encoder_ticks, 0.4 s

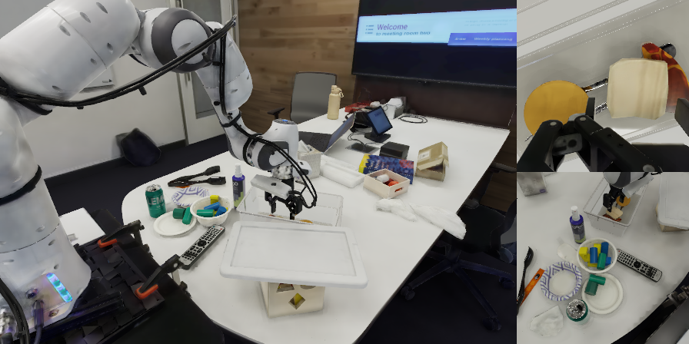R joints -6 58 0 -95 0 154 -10, 652 -63 55, 1 0 -100, -6 100 0, 77. Camera 0 -570 635, 65 62 -44, 69 -73 -1
1984,2706,2044,968,2046,3795,1935,77

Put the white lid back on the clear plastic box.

1985,2512,2045,873,2040,3684,1919,32
